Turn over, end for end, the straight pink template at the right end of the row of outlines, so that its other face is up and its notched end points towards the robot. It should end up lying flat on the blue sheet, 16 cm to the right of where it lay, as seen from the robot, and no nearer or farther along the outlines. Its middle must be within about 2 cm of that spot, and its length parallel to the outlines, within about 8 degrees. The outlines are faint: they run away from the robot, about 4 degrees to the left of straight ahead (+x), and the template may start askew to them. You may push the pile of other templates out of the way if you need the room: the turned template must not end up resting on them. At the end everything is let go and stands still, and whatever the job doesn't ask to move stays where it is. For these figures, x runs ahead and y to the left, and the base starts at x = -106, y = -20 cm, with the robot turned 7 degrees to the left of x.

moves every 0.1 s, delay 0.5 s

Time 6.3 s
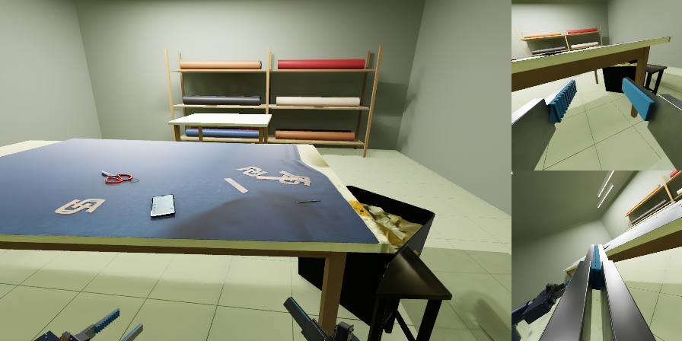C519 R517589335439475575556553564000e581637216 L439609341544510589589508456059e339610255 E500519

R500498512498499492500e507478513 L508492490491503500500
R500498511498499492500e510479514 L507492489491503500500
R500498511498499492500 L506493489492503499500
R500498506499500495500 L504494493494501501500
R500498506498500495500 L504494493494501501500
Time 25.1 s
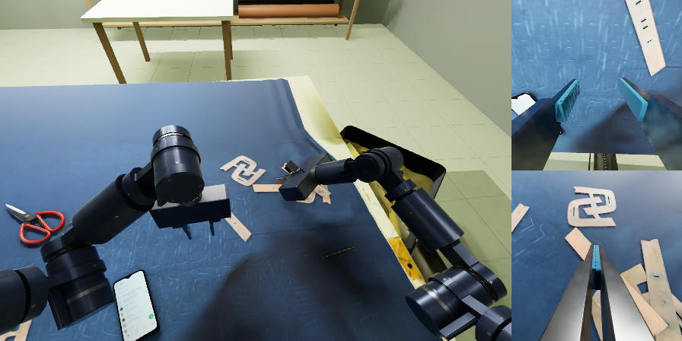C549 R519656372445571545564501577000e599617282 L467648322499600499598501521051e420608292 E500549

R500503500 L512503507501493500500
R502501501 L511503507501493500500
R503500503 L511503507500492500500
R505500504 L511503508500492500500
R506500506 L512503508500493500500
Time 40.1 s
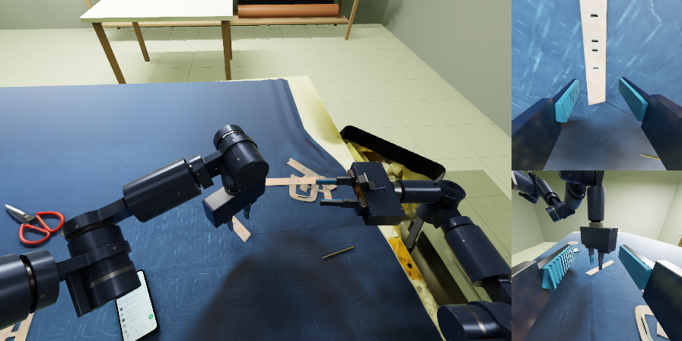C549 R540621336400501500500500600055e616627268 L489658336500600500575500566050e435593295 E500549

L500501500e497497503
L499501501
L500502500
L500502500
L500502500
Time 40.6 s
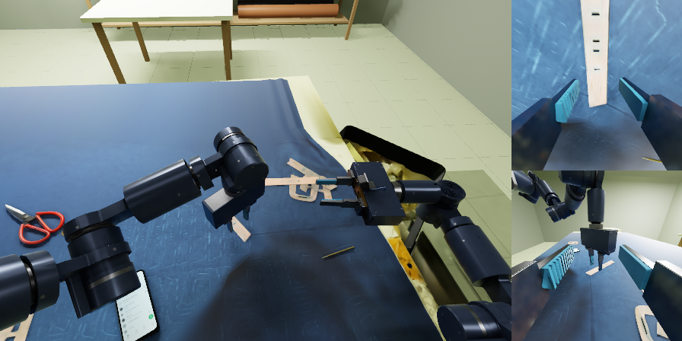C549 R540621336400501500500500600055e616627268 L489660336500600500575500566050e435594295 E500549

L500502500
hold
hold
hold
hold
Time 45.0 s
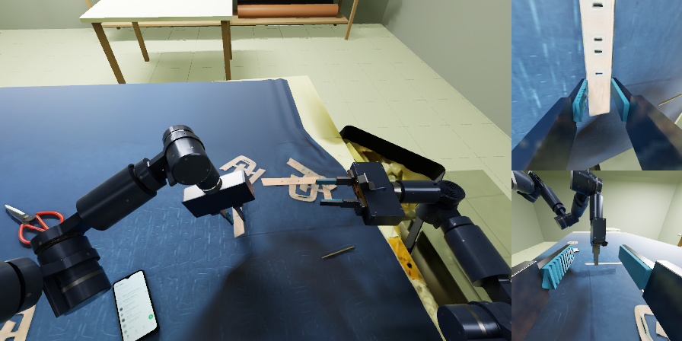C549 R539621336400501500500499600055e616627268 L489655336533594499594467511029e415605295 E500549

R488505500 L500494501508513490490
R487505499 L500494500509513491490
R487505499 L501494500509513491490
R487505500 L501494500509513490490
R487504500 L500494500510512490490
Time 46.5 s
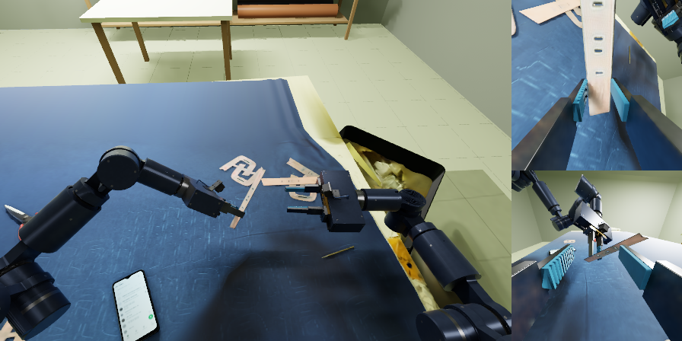C549 R520630337400500501501499600055e605629268 L491645337577564500542448426029e390617285 E500549

R490494500 L501492500512507491490
R489492500499500500500 L501492500514507490490
R490490500 L500491500514507491490
R492489500 L500492500514506491490
R493488500 L501491501515506490490
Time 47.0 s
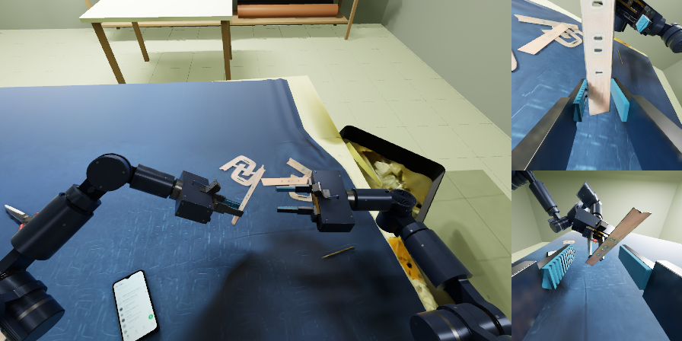C549 R515629337400500501501500600055e602629268 L491642337586551500523461411028e387620282 E500549

R495487500 L501491500515505490490
R497486500 L501491500515504490490
R499492500 L501495500508502495490
hold
hold
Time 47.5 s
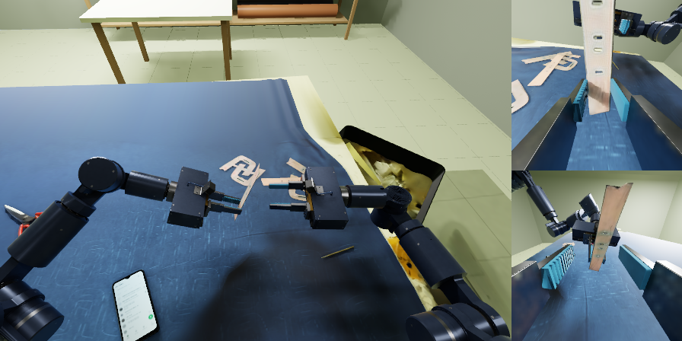C549 R510625337400500501501501600055e599629268 L491638337593536500506485401028e386623278 E500549

hold
hold
R495499500500499500492 L505499500
R490500500500499500492 L510499500
R487499500 L512499500
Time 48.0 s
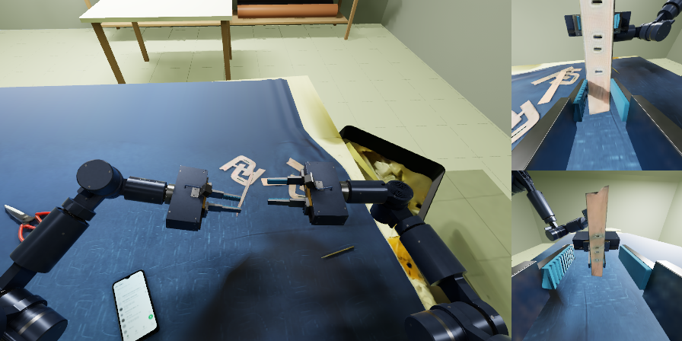C549 R509621337400500501501501600055e599628269 L492636337597526500500500400028e387625275 E500549

R487499501 L512500500
R488499501 L511500500
R488499501501499500500 L512499500
R493500500501499500473 L507499500
R498499500500500500473
R500499500500500500489
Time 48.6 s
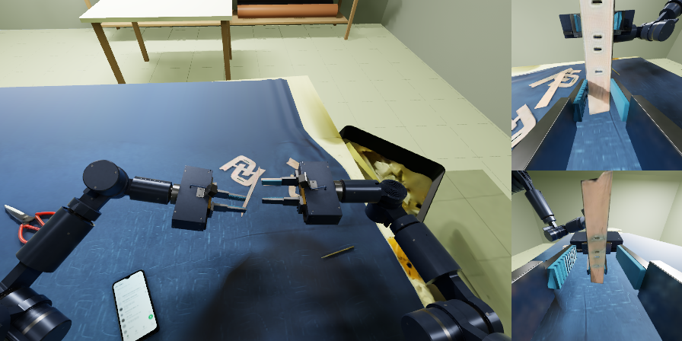C549 R505621337400500500500501600048e597627270 L496636337597526500500500400028e390625276 E500549

R500500500500500500493
R500500500500500500493
R500499500500500500493
L500500500500500500522
L500499500500500500522
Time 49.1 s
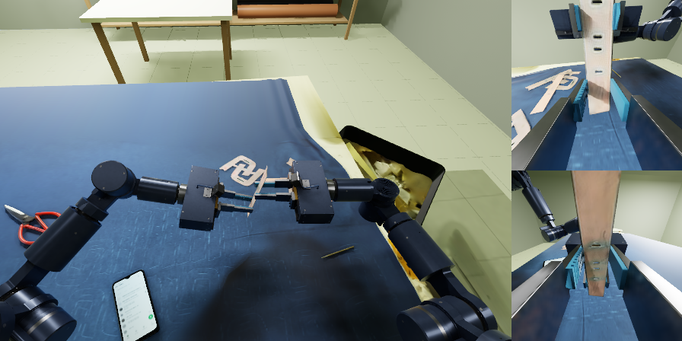C549 R501621337400500499499500600028e595627271 L499636337597526500500500400029e392625276 E500549

L500499500500500500510
hold
hold
hold
R501501501506501495490 L495498500500500500520
R501502501513502491490 L489496500500500500520
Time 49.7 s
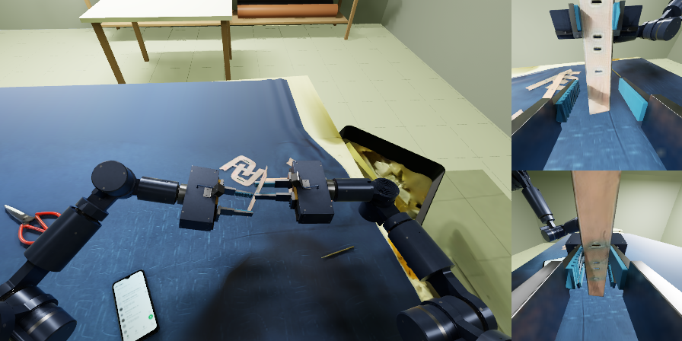C549 R501621337400500499499500600028e595627271 L499636337597526500500500400050e392625276 E500549

R505506502515502489504 L488494500500500500505
R509509503514502488500 L489493499
R511510504514501488490 L489492500
R510511504514500488490 L490491500
R509511504514499488504 L491490500
R509511504514499488500 L492488500
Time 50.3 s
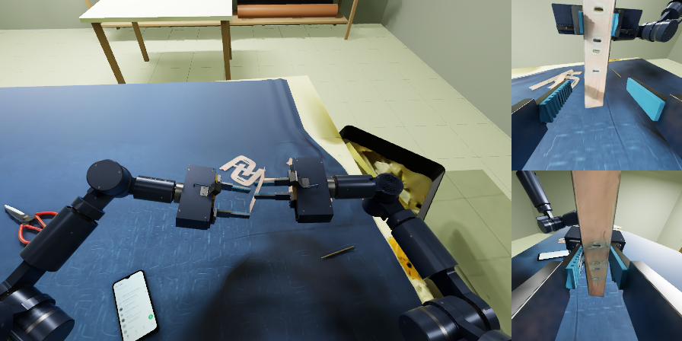C549 R501621337400509501500488599028e596626271 L497634338597526501501501400071e390625276 E500549

R509511504514498488490 L494487500
R509512503514498488490 L495488500
R509512503514497488504 L495487500
R508513503513497487500 L496487500
R508512504513497487490 L497486500
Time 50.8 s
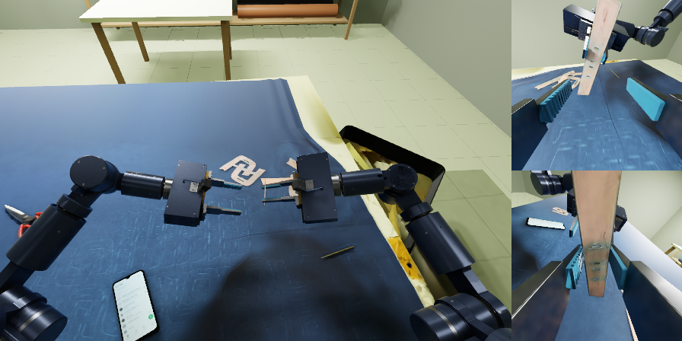C549 R506627339405530506495464593028e602626272 L492630337597526501501500400071e387624276 E500549

R508512504513496487490 L498486500
R508512503512495487504 L499486501
R507512502512494487500 L500486500
R507513502511494486490 L500492500
R506513503511494486490 L499498500
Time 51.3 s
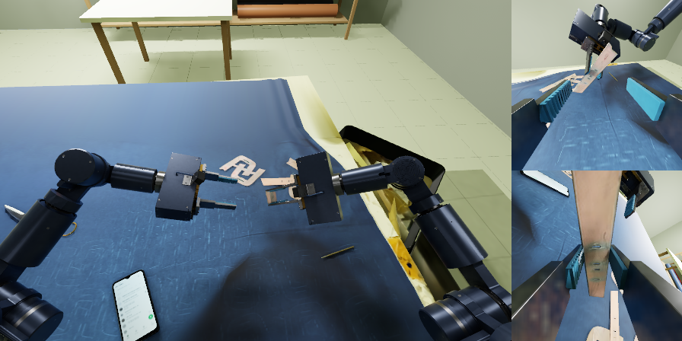C549 R510634341413548512480444581028e607623275 L489623337597526501501500400071e385622277 E500549

R506512503511493487504
R506513502510493487500
R506513503510493486490
R505513503510492486490
R505511502509492486504
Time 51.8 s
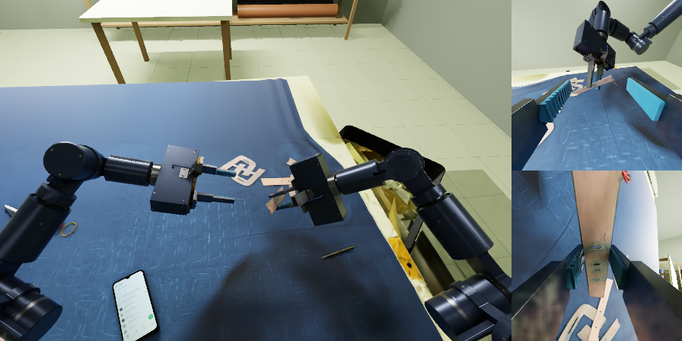C549 R514641342426565516458436564028e609619280 L489617337597525500500500400071e384621279 E500549

R505511501508491486500
R504510502508491486490
R503509502507491486490
R503508501507490485504
R502507501506490486500
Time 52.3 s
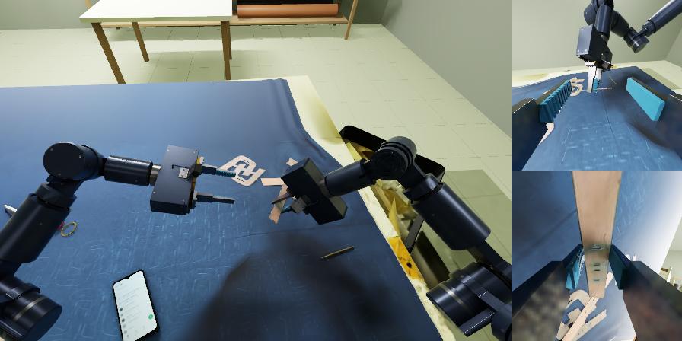C549 R518648343442579520434440545028e608614284 L489617337597526500500500400071e384621279 E500549

R502506501506490486490
R502506501505490485490
R502505501504489485504
R501504501504489486500
R501504501504490486490e477492503
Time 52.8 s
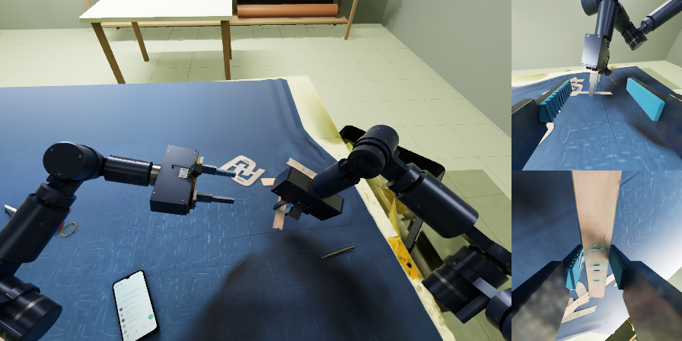C549 R519653344461589523414456524028e603608290 L489617337597526500500500400071e384621279 E500549

R502504500503489485490e474493501
R500503499502489486504
R500502501501489486500
R501502501501494491490
R500501500
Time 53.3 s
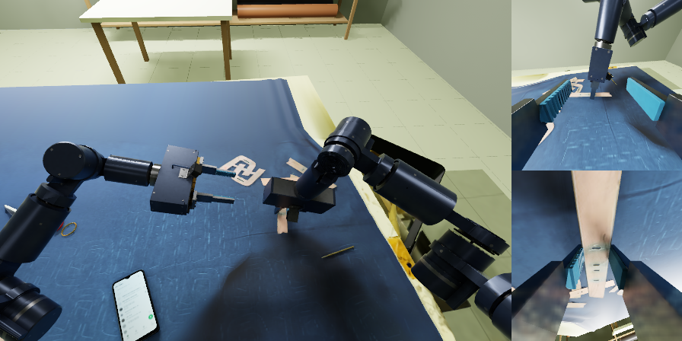C549 R521657344481595525402480503028e595600295 L489617337597526500500500400071e384621279 E500549

R500502500500500500504e497508495
R500503500e497509494
R500503499500500500490
R501502500
R500502500500500500504
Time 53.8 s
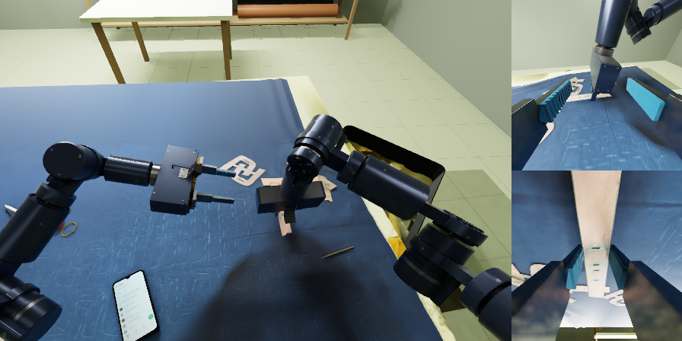C549 R521658344497597526401501487028e584596296 L489617337597526501500500400071e384621279 E500549

R500502500
R501502500500499500490
R501502500
R500502500500500500504
R500501501
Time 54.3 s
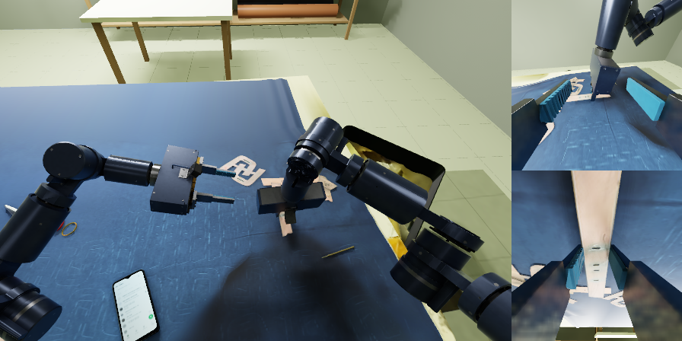C549 R522659345498596526401501487028e583598294 L489617337597526501500500400071e384621279 E500549

R501501501500500500490
R501502500
R500502500500500500504
R500502500
R500501500500500500490
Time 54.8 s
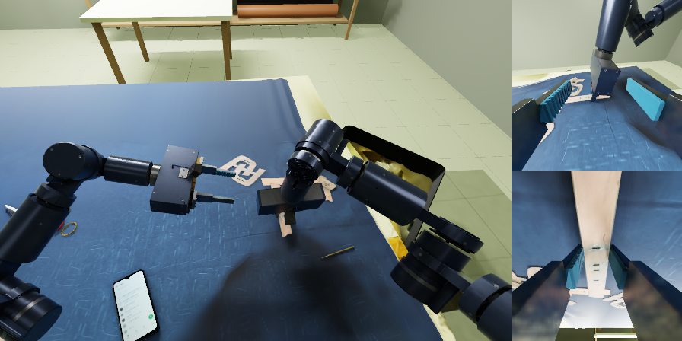C549 R522661345497597526401501487028e584599294 L489617337597526501500500400071e384621279 E500549

hold
R501500500500500500504
hold
R500500500500500500490
hold
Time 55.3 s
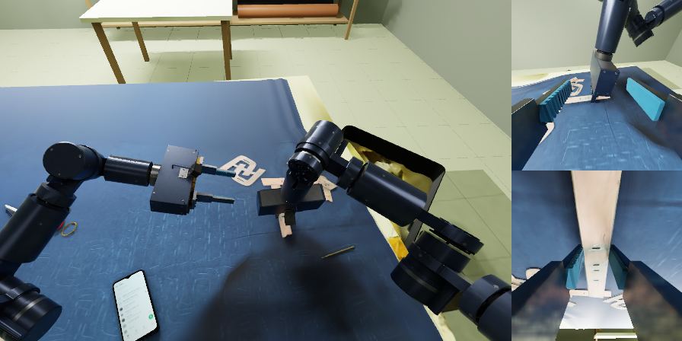C549 R522661345497597526401500487028e584599294 L489617337597526501500500400071e384621279 E500549

R500499500500500500504
R501501500500499500500
R501503500499499501490
R501503500
R500502500500500500504
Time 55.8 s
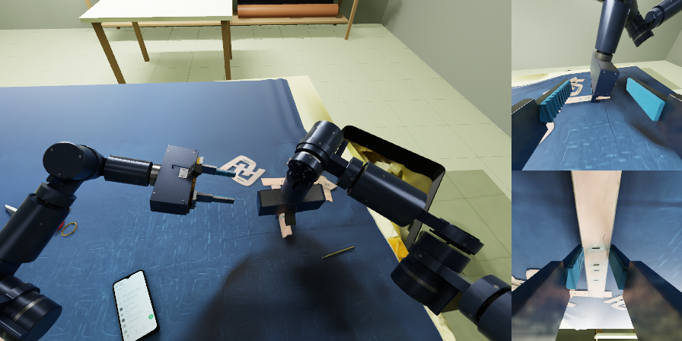C549 R522662345497597526401500487028e584599294 L489617337597526501500500400071e384621279 E500549

R500501500500500500517
R500500500500500500516
R500500500500500500506
hold
hold
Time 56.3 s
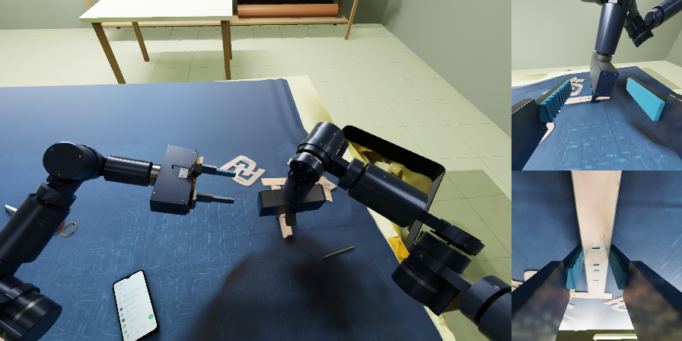C549 R522663345496597526401500486028e584600294 L489617337597526501500500400071e384621279 E500549

hold
R500494499500500500506
R500488498500500500506
R501487497
R501487497
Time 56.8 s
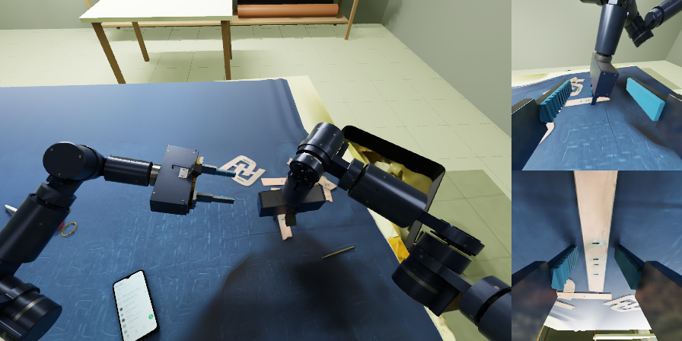C549 R522663345496597525401500486045e584600294 L489617337597526501500500400071e384621279 E500549

R501487496
R501487496
R502487496
R502487495
R503488494e499502499
R503488495e498503498
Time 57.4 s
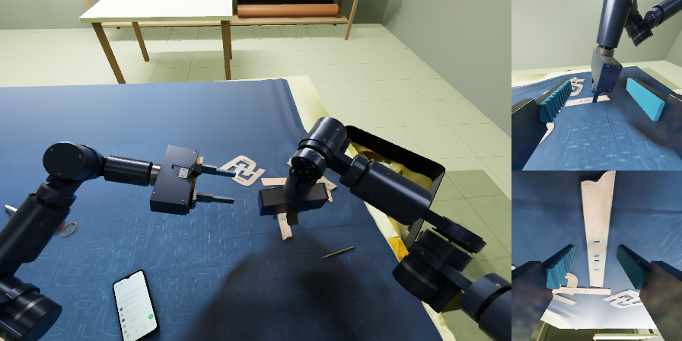C549 R523658343497597525401500486050e585598295 L489617337597526501500500400071e384621279 E500549

R501493497
R500498499
hold
hold
hold
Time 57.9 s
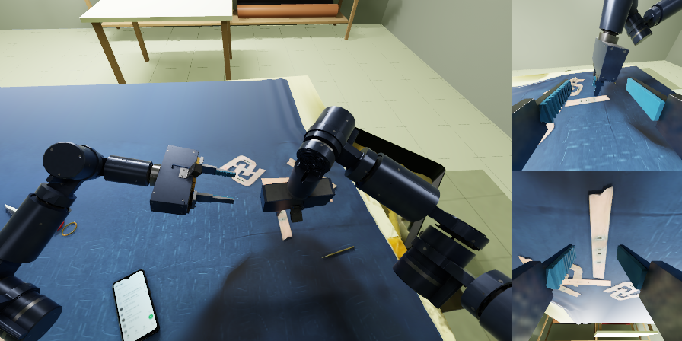C549 R524651341497597525401500487050e586597295 L489617337597526501500500400071e384621279 E500549

hold
hold
hold
hold
hold
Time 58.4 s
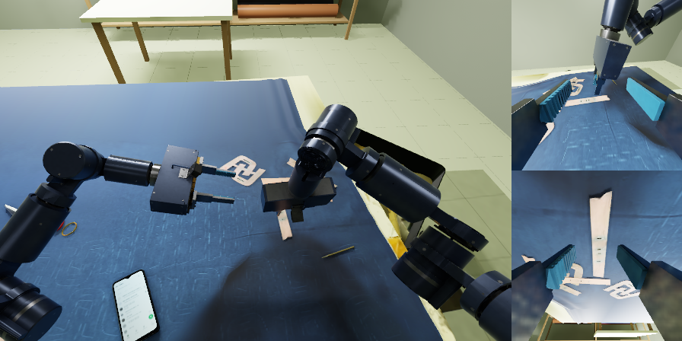C549 R524650340497597525401500486050e585598295 L489617337597526501500500400071e384621279 E500549

hold
hold
hold
hold
hold
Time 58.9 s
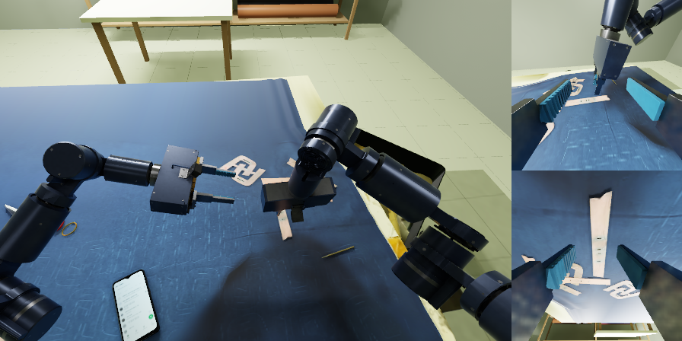C549 R524650340497597525401500486050e585598295 L489617337597526501500500400071e384621279 E500549

done
